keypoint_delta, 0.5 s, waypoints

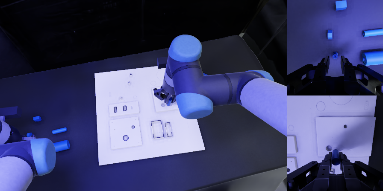R 104 670 317, 0 100 0, 99 0 14, 15. L -390 693 147, 0 100 0, 99 0 14, 25. Camera 748, 1 90 44, 100 -1 0

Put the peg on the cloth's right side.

R641501483514500503484500499 L500500500
